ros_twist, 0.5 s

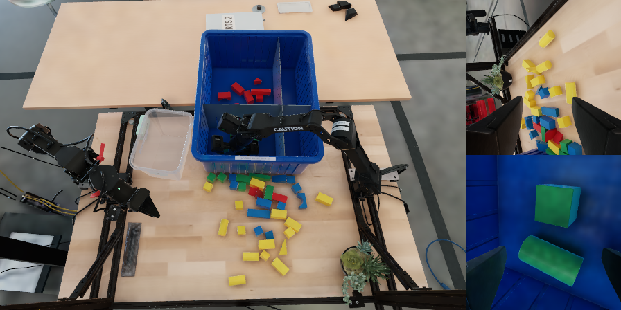R 151 42 52, 4 42 -91, 8 -91 -42, 72. L -126 255 226, -43 -71 -56, 23 51 -83, 39. Camera -334 20 1026, 44 0 -90, -2 -100 -1

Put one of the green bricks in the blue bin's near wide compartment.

right_twist: {linear: {x: -0.047, y: -0.077, z: 0.232}, angular: {x: 0.04, y: -0.03, z: 0.16}}
right_gripper: {position: 0.034}
left_twist: {linear: {x: 0.000, y: 0.000, z: 0.000}, angular: {x: 0.00, y: 0.00, z: 0.00}}
left_gripper: {position: 0.040}
